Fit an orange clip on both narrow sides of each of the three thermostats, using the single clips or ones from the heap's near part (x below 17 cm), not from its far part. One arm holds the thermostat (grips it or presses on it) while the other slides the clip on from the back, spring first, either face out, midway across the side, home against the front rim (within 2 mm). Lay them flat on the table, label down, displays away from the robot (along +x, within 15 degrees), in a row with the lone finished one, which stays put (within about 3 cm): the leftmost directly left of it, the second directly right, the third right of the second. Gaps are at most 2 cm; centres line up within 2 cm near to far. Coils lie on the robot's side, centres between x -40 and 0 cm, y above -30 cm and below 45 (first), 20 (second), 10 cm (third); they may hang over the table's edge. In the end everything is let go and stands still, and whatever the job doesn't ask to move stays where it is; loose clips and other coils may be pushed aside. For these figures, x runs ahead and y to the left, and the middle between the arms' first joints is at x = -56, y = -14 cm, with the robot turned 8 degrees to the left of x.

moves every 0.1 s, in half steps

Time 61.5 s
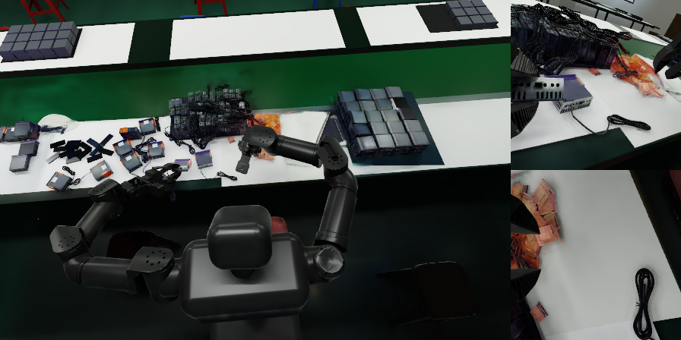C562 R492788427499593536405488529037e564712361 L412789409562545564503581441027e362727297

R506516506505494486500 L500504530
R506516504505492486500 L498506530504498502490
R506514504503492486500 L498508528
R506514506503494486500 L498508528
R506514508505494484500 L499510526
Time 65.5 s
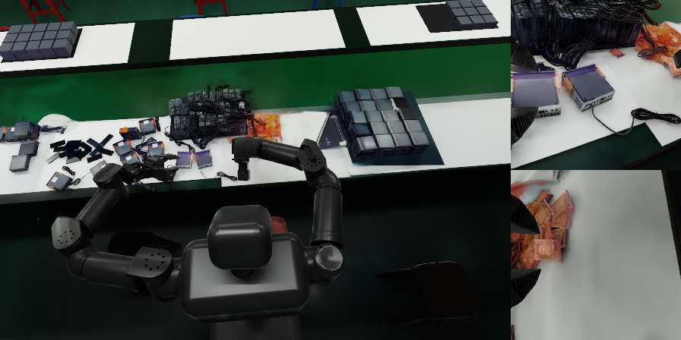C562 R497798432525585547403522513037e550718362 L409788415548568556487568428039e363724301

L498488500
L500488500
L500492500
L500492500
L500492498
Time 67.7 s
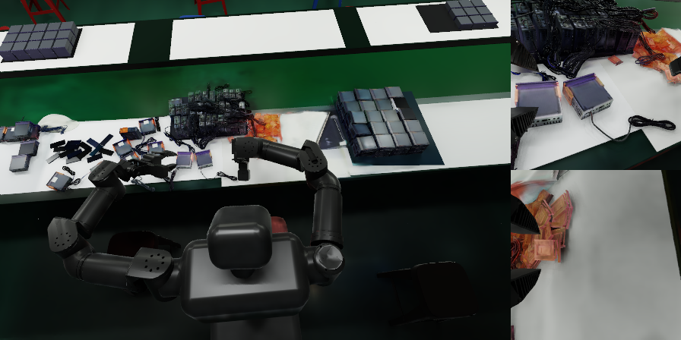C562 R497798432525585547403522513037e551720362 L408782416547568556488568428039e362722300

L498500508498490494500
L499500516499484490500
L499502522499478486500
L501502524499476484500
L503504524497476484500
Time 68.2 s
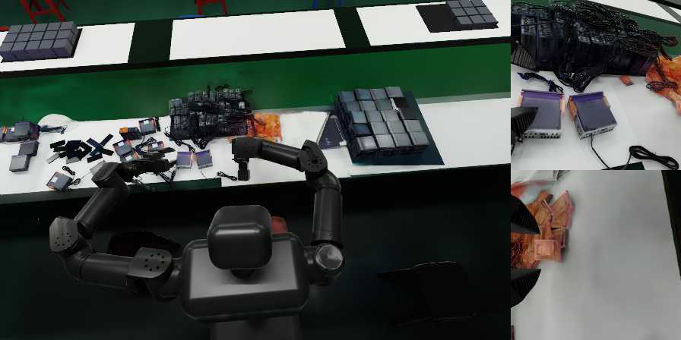C562 R497798432525585547403522513037e551720362 L407781421544563564510567427039e362723300

L501504526497476486500
L501502526497476486500
L503502524497478484500
L503502526497478484500
L501504526497476486500
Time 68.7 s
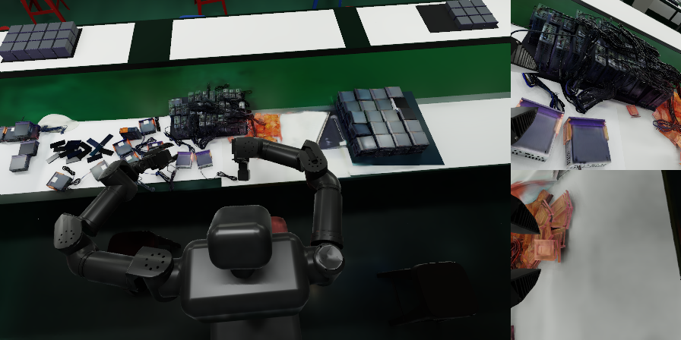C562 R497798432525585547403522513037e551720362 L406781429537559572536562430038e363725303

L501502526497476486500
L503502524497476486500
L501502526497476486500
L503502526497476484500
L498502528497476484500
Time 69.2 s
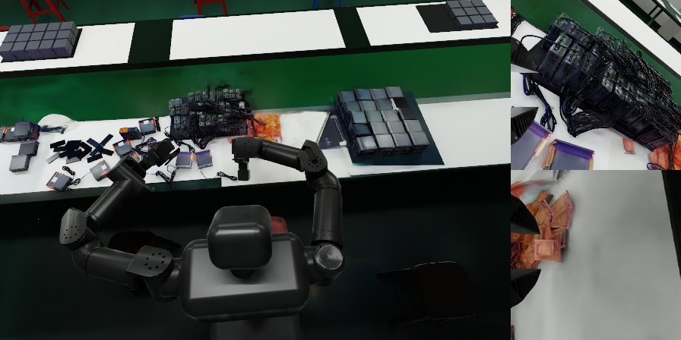C562 R497798432525585547403522513037e551720362 L405781435528557577560553440038e365726307

L496502528497476486500
L494502528497476486500
L496502528497476486500
L494502528497476486500
L496502528495476486500
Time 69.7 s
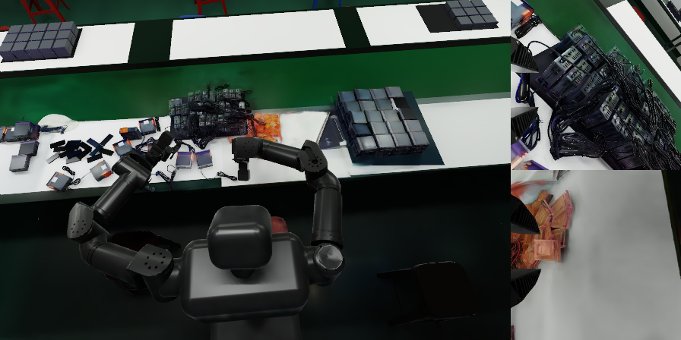C562 R497798432525585547403522513037e551720362 L405781442519556581576543452038e368729313

L494502528495474484500
L496500528497476484500
L494502528497476486500
L494504528497476486500
L494502528497476484500
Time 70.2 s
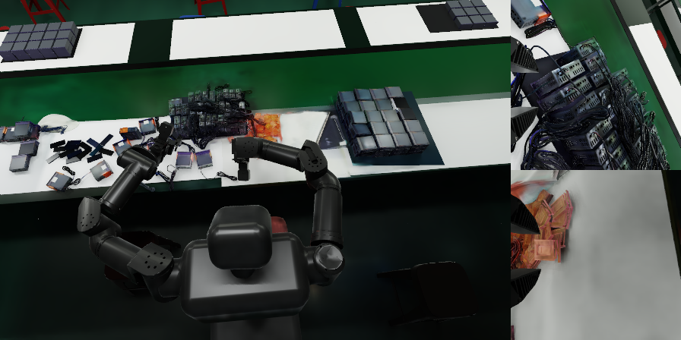C562 R497798432525585547403522513037e551720362 L404781449509557582591529470038e373731320

L495504516496486492500
L495504514496486492500
L495502520497482488500
L497500518499486490500
L495502516498486492500
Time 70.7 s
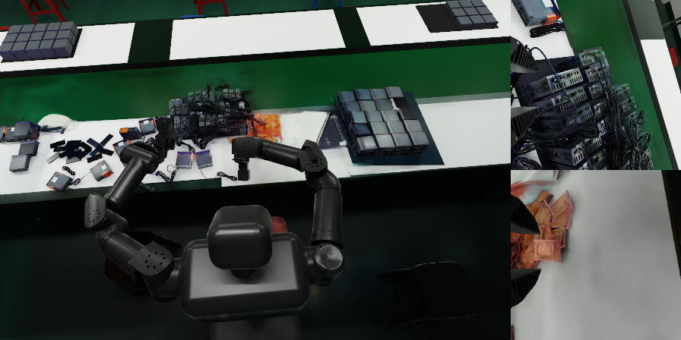C562 R497798432525585547403522513037e551720362 L403781454502559581597519484038e378733325

L495504516498484492500
L497504516496484492500e523516517
L497506510496490494500
L497504510498490494500
L493504510498488494500
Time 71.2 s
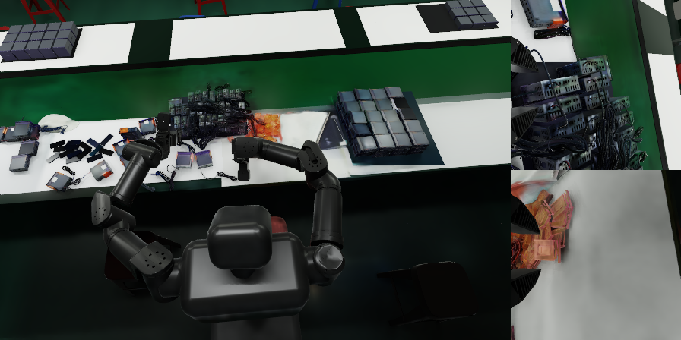C562 R497798432525585547403522513037e551720362 L402781457497560580599512495038e382736329

L499504512498490492500
L497504510498490494500
L497504510498490494500
L498502506498496496500
L496502506500494498500
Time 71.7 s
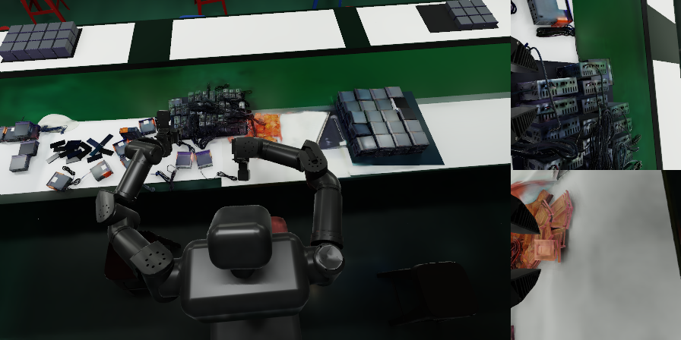C562 R497798432525585547403522513037e551720362 L402781459495561579600507501038e384736331

L496500508500492496500
L501502510498492494500
L497504510498490494500
L497500510498490494500
L497500510498492496500
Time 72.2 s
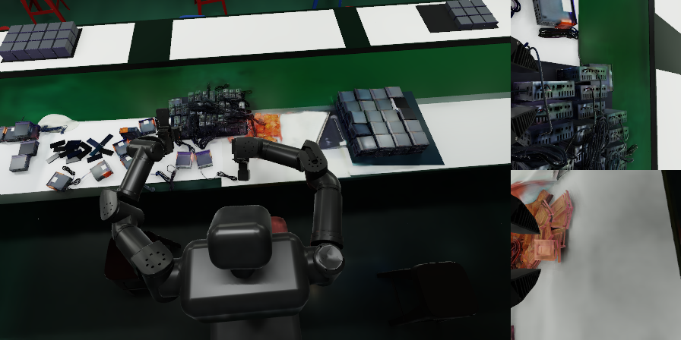C562 R497798432525585547403522513037e551720362 L402781462491562578600503509038e388737334

L497500510500492496500
L498502508498492494500
L498502506498494496500
L498500504
hold
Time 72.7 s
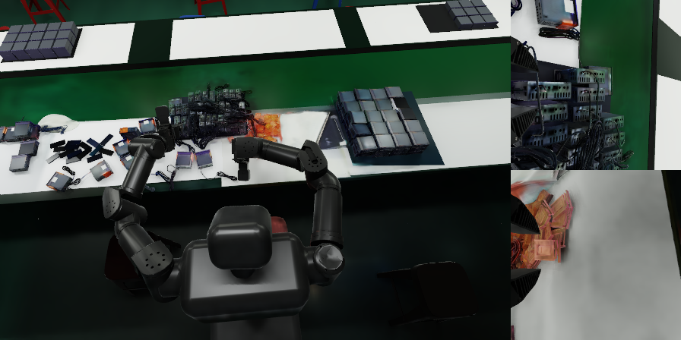C562 R497798432525585547403522513037e551720362 L401781463490563577599500513038e390737335

hold
hold
L498504506
R502502502 L497504512
R502506504502502498500 L497504520
R502508504 L497506524
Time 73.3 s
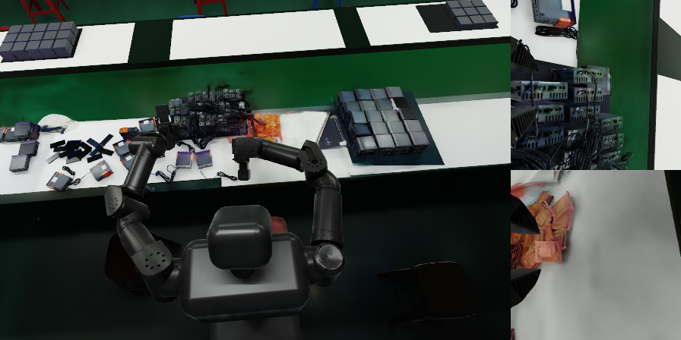C562 R497798433526584547403522514037e550721362 L401782466490563577599500513038e392736338

R500508502 L497506526
R500506504 L497508526
R500508504 L495508526
R500510504500500498500 L493510526
R500508504 L493510520
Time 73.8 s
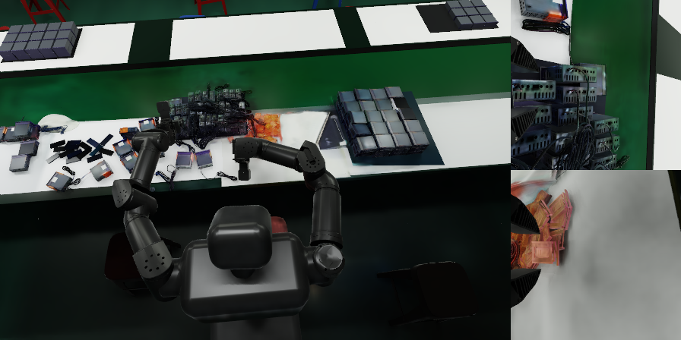C562 R498800434527584547404523514037e549721362 L401784472490563577599500513038e399733343

R498508504502502498500 L495512516
R500508504 L495512512
R500508502 L498510506
R502508504 L498514502
R500508504e494516498 L498518502
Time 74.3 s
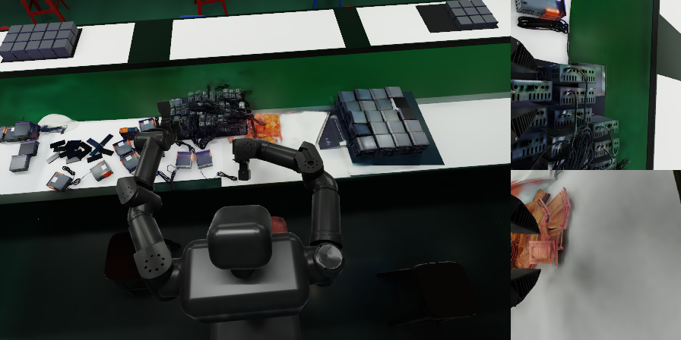C562 R499802435528583548404524516037e548723362 L400787475490563577599500514038e403732345

R500508502500500498500e494516498 L498518500
R498508502 L498514498
R496506504 L494508498500500496500
R498506502 L488506497502500492500
R498506500 L482506497503500490500
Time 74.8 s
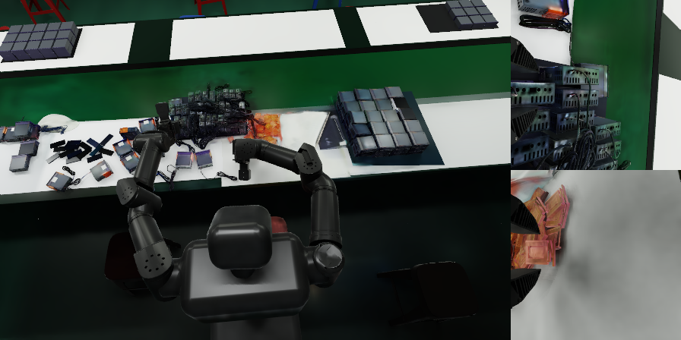C562 R499803436529583548404524516037e547725361 L399788474492563578599496513038e402733345

R498504500 L488506497500500494500
R500504502 L490506497500500492500
R498506502 L490508497501500490500
R498506502 L486508497500498494500
R498506502 L490510497500498494500
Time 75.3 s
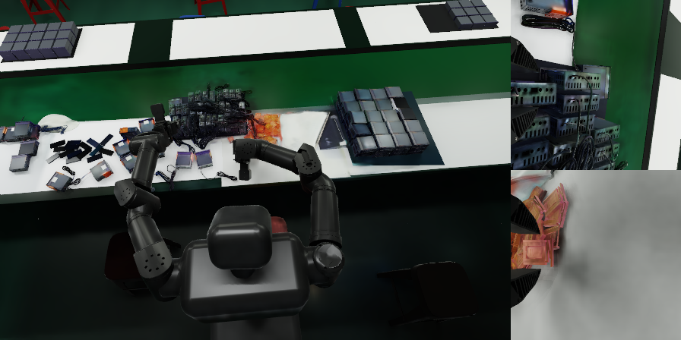C562 R499804437529583548404524516037e547725361 L397789474497563578599489513038e401733344

R500506502 L494512498500500492500
R500506500 L492512498
R498504500 L492512498500498496500
R498504500 L496512498500498494500
R496504500 L496512498
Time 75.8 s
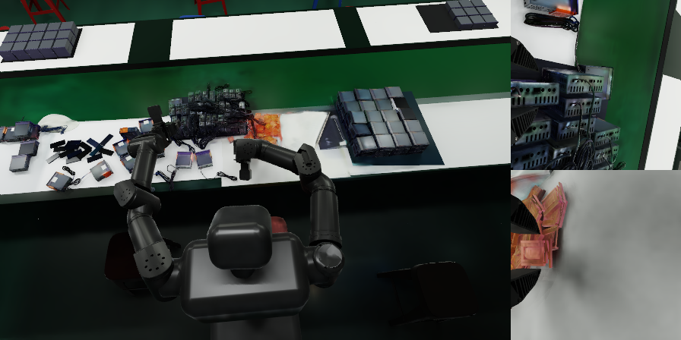C562 R500805437529583548404524516037e547725361 L396791474500562578598484513038e402734344

R496504500 L496510498500500496500
Re498512498 L498510498
R498502502e500512498 L498512498500500496500
R498504500 L498510500
R500502502 L498508500
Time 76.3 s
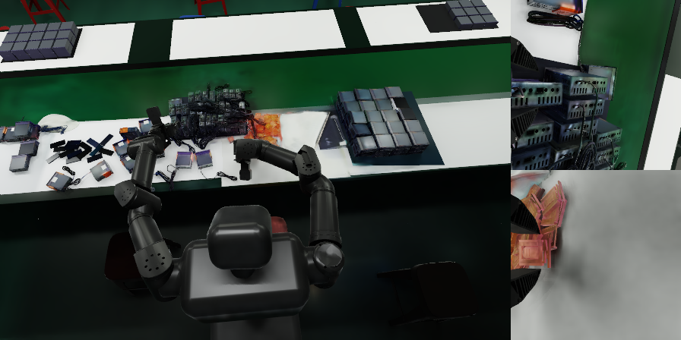C562 R500806438529583548404524516037e546727361 L396793474502562579597481513038e402734344

R498504500 L498504500
L500500500500500502492
L502500500500500502492
L504498500500500502494
L504500500500500502495
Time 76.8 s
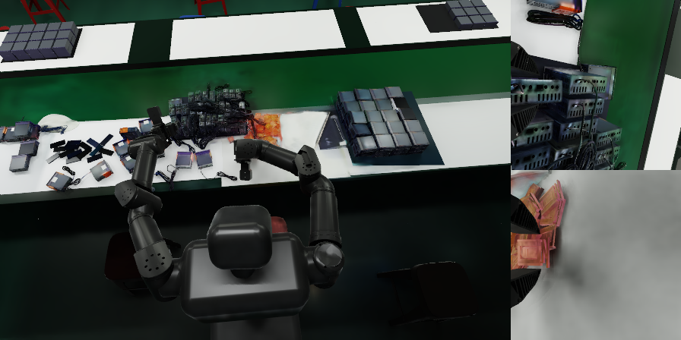C562 R500806438529583548404524516037e546727361 L397792474501562579597481513031e402734344

L504502500
R498500500500500500462 L502502498500500500469
R498500500500500500462 L502502498500500500470
R500500500500500500473 L500504498500500500473
R500502500500500500473 L500504500500500500473
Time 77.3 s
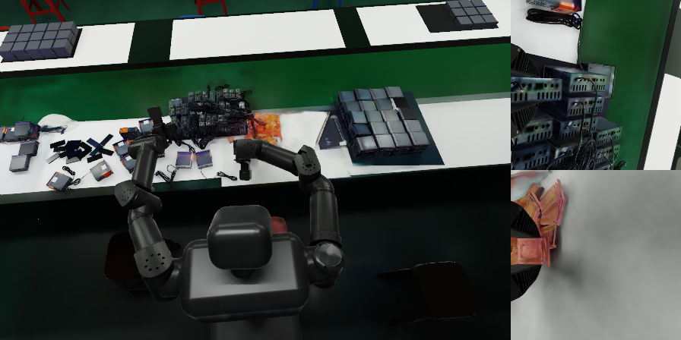C562 R500806438529583548404524516027e546727361 L397792474501562579597481513028e402735344

R500502500500500500473 L500504500500500500473
hold
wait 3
L500494496
L498486496
L498474494
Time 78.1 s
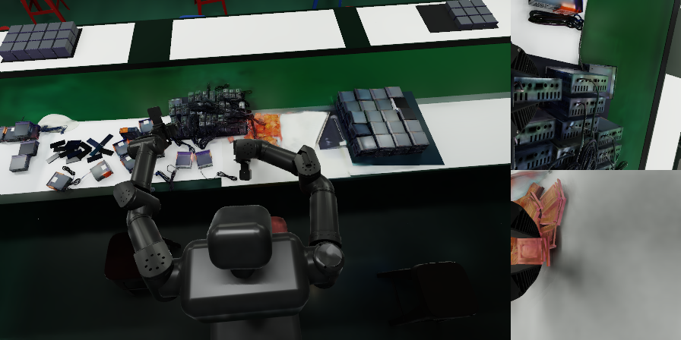C562 R500806438529583548404524516027e546727361 L397792473501562578597482513028e400735343

L498464496502500502490
L500460498
L502462496504500502490
L500466496
L504466496504500502490
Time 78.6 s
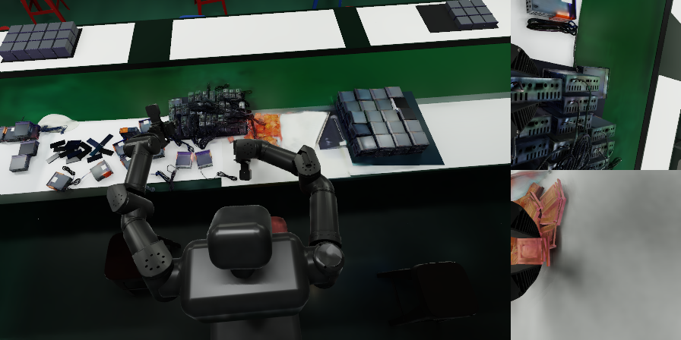C562 R500806438529583548404524516027e546727361 L396785471499562579598484514028e395735340

L504462496506500504490
L504460494506500504490
L504462494506500504490
L504462494506500504490
L504462494504500504490
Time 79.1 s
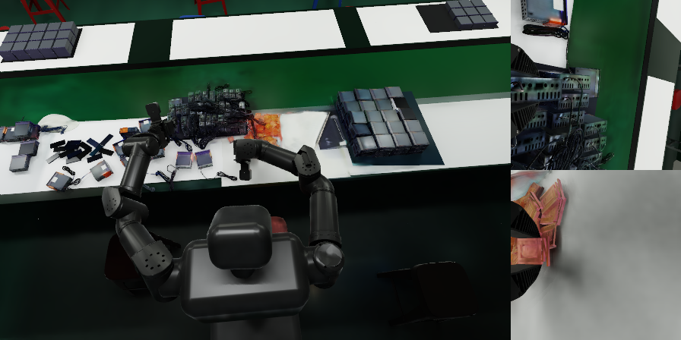C562 R500806438529583548404524516027e546727361 L397779469496559580598488514028e391735337

L504462494504502504490
L504460494506502504490
L502458494506500504490
L502462494506500504490
L504460494506500504490
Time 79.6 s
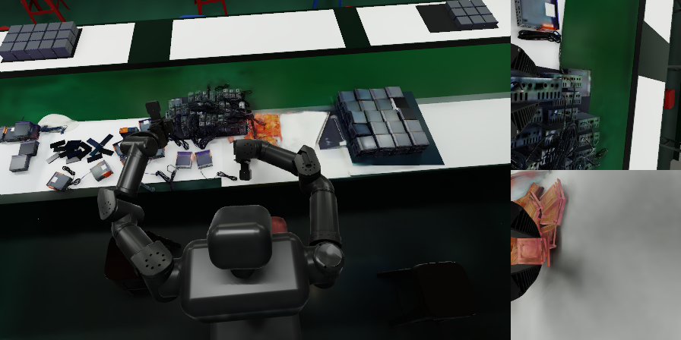C562 R500806438529583548404524516027e546727361 L397771467493557582599493513028e387735334

L502460492506500504490
L504460492506500504490
Re502512498 L502462492506500504490
Re502512498 L504472496
R498500498 L504474496504500502490
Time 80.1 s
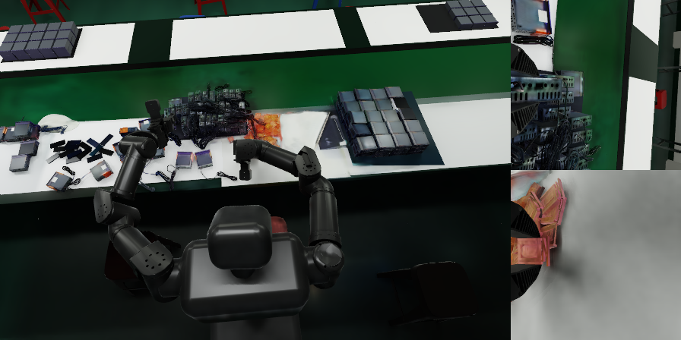C562 R500806438529583548404524516027e546729361 L398765464491554584599496513028e385734332

R498496498 L506468492506502500490
R498496496 L509462490508502498490
R498494496 L507462490510502501490
R498494500 L506472494506502500490
R498484500 L512482495508504492490
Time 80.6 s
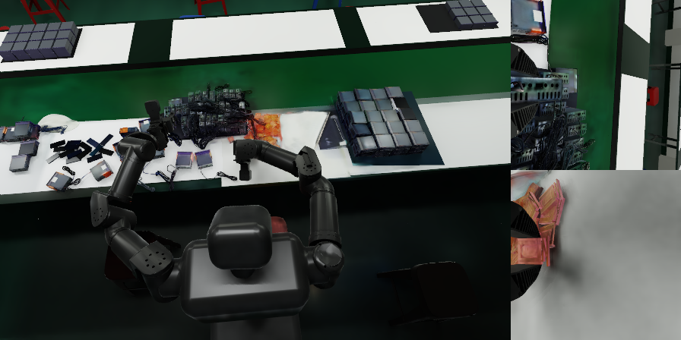C562 R500806437529583548404524516027e546728361 L400760462493550586599495511028e382735329

R498474498 L521484491515508485490
R498466500 L523488489515510483490
R498464500 L521492489513508485490
R498468500 L514488493511504487490
R498466502 L514490493509504488490
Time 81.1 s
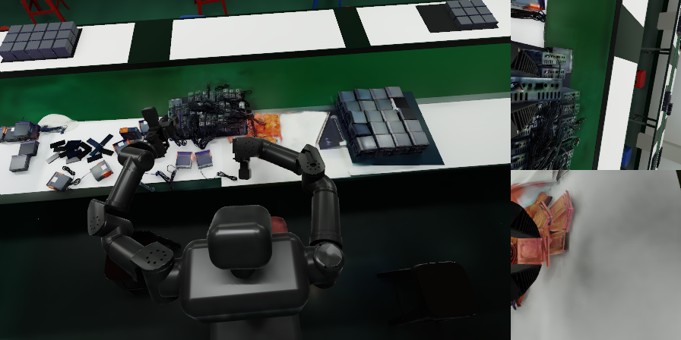C562 R500801436529583547404524516027e548726361 L404760460504542591598483504028e379739323

R498464502504498500490 L514486495509506488490
R498460502 L516486495511506487490
R498470502 L508486496509502490490e501516488
R496470502506492498490 L514490493507502488490
R496468498508484496490 L523486491511504483490
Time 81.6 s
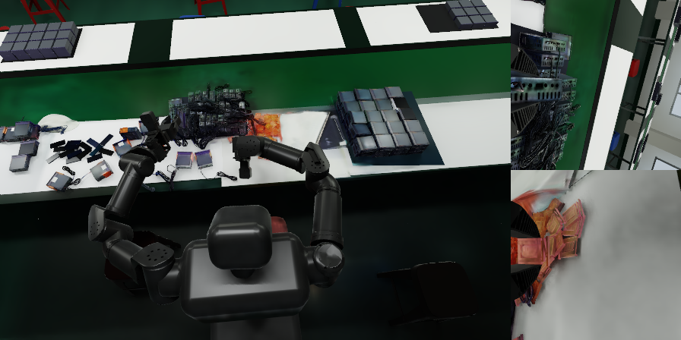C562 R499794435528582551404525512027e552724361 L409759458512534593596471498027e378743319

R494466496510480495490 L527488487513506481490
R492470496510478495490 L523492487511504481490
R488474493510476495490 L523488487511502481490
R490474493512476493490 L525486487511502481490
R490474491512476493490 L527488487509502480490
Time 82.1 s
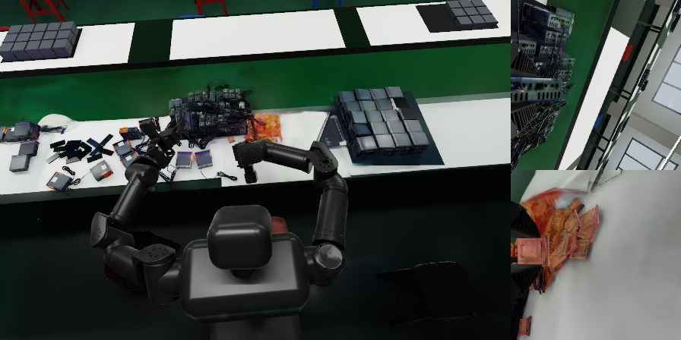C562 R497790432521576562405530495027e558721361 L415759455520524595589456493027e378749314

R488474491512474495490 L527490489509502480490
R488472493512474495490 L527488489507502480490
R488472491512474495490 L525488487505500478490
R486470491512474495490 L525484487507498478490
R489470489512476495490 L527486487507498480490
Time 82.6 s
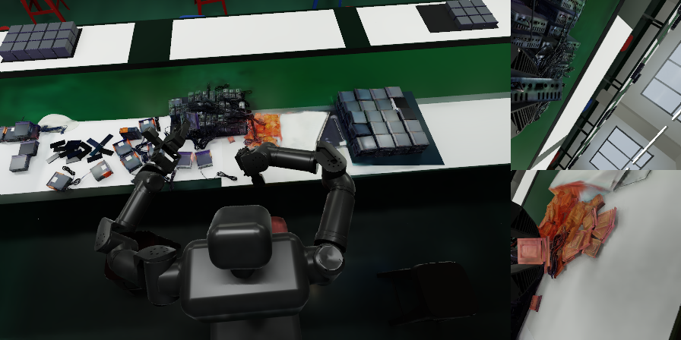C562 R494785429508569572410536476027e565717360 L421759451523515596580441490027e380754311

R487470489512476495490 L527488487503498480490
R486472491512474495490 L525488489503498478490
R486470491512474497490 L525486489503498478490
R487468489510474497490 L525488487501498480490
R487468489510474495490e518470495 L523486487501496480490
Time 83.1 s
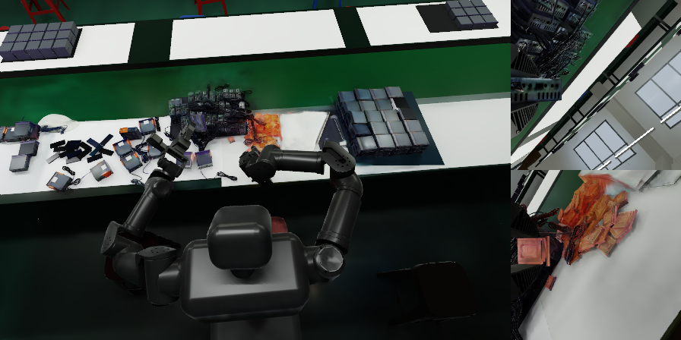C562 R491781425495564576418541460027e570714359 L427759449523511597569428492027e383759309

R486466491512474495490e516468495 L523486489501496478490
R484466493512474495490 L527488487499496478490
R484466491510474495490 L525486487497494480490
R484464491510476495490 L525484487497496480490
R484464491512476495490 L525484487497496480490
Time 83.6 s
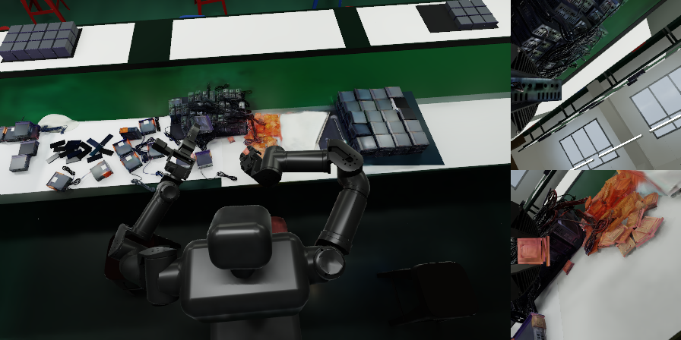C562 R487775421478559578433549444027e574707358 L434759445520511597554416498027e388765307

R480466491510474495490 L523486489495494480490
R482466493508474492490 L525486487493494480490
R490470499508486496490 L514486493497496488490
R490470499508486496490 L514486493499498488490e522516499
R482468497508478492490 L517488491495494482490
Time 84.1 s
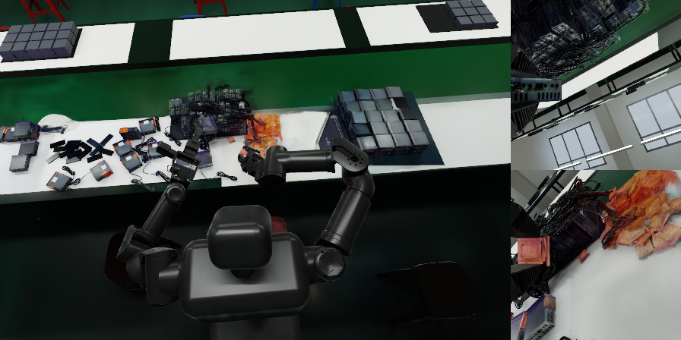C562 R484771419467558574448554434027e577703356 L439759443517514597541409506027e393770307

R488470501508486496490 L514488493497496488490
R488470501508486496490 L514486493495498488490
R484468499508478492490 L517488491491496483490
R488470501508486494490 L516484493497498488490
R488470503508488494490 L514484493497496488490
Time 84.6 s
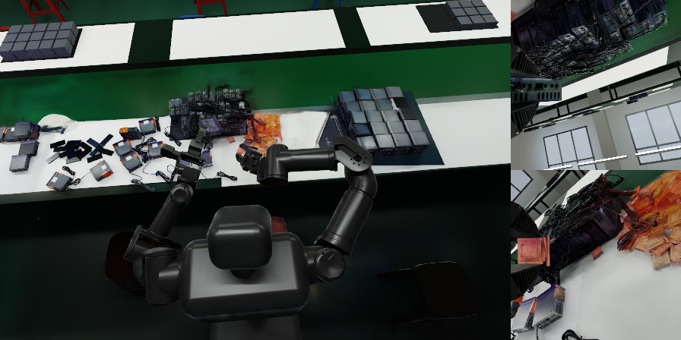C562 R481767417459558571461559429027e578698355 L443759440516519597531406514027e398773307

R482468501508480492490 L517488491491494483490
R484470503508486494490 L518486493495498488490
R486472503508486492490 L514486493495496488490
R480468505511480491490 L517488491489494485490
R486468507510486495490 L518484493495498490490
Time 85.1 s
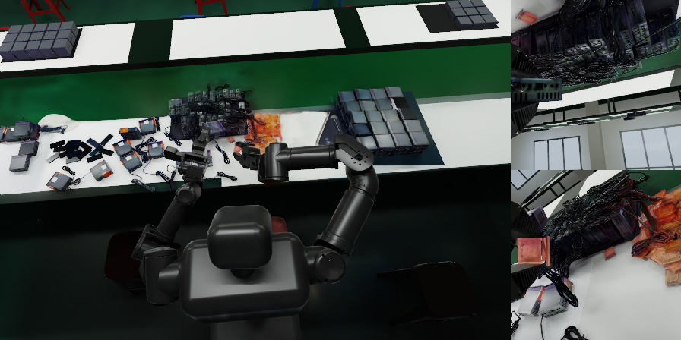C562 R478763417453558567475564427027e577694355 L446759438514527595519405524027e404775309

R486470505508488492490 L516482495495498488490
R480466507511482489490 L519488491489494485490
R481466511510486493490 L516482493495496490490
R485470513508490492490 L516480495497498490490
R481470513511486491490 L514486493491496487490
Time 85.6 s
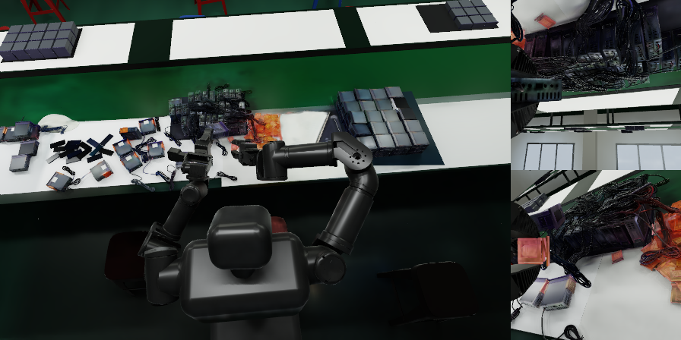C562 R475759417450560563492569428027e575689354 L451759436514535593508406534027e410776311

R483466515512488493490 L516482493493496488490
R485472513510490495490 L514482495493498490490
R483472513510490493490 L514486495492498492490
R485472513510490493490e484476497 L514484495493496490490
R487474513508492496490 L512486497494498492490e499488520
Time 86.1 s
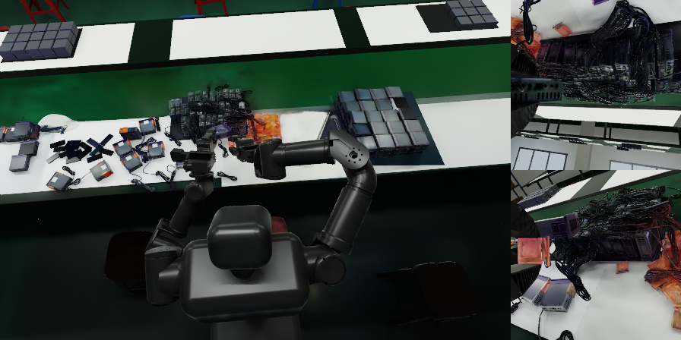C562 R472756419449561561504573431027e572685354 L454759434515542589498410543027e415777314

R489476513508494496490 L512484497496498494490e491484522
R487478511508496496490 L510484497494498496490
R487476509508496496490 L512484497494498494490
R489478511508494496490 L508484498496498494490
R489478511508496498490 L508488498496498494490
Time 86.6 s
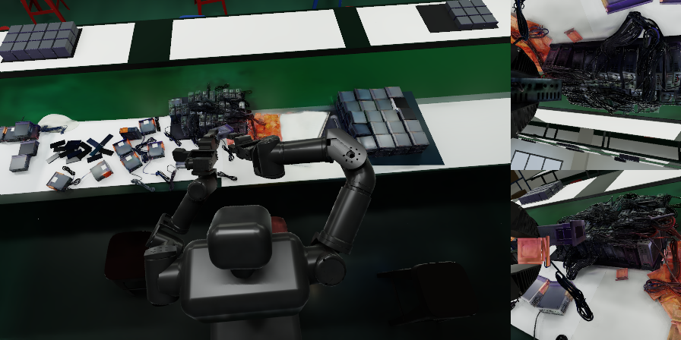C562 R471754421450561561509574434027e570682353 L457759433516548587493413549027e415775318

R492482508506498500490 L504490498e487486515
R492482508 L504490500498498498490e481482517
R492482508506496500490 L504486498498500498490
R490480507506496498490 L508486498498500496490
R490482507506498498490 L506490498496498496490
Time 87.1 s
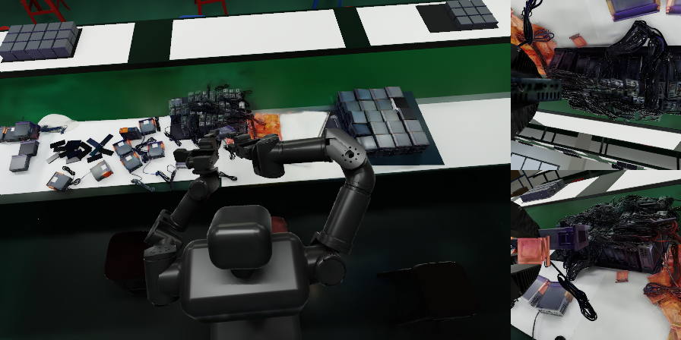C562 R470754421450561561512575435027e569682353 L458759432516551585489416553027e414772321

R490482507506498500490 L504488500e491484518
R492482508506498500490 L504488500498498498490e483482517
R492482508506496500490 L504488500498500498490
R492482508506496500490 L508488498498500496490
R492482508 L502492498
